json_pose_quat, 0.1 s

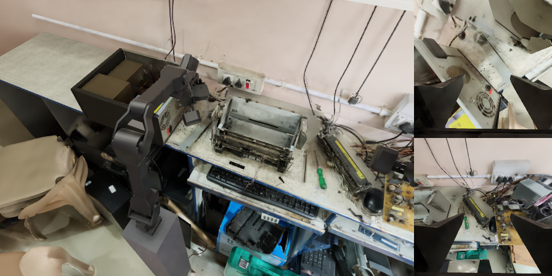R 349 -313 297, 78 0 -63, -1 -100 -2, 86. L 406 359 177, 41 10 -91, -68 -64 -37, 86. Camera -191 -3 844, 57 27 -78, 43 -90 -1
{"right": {"position": [0.349, -0.313, 0.297], "rotation": [0.006, -0.903, 0.008, -0.429], "gripper": 0.086}, "left": {"position": [0.406, 0.359, 0.177], "rotation": [0.131, -0.889, 0.405, -0.169], "gripper": 0.086}}

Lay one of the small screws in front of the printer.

{"left": {"position": [0.414, 0.371, 0.144], "rotation": [0.131, -0.850, 0.499, -0.103]}}
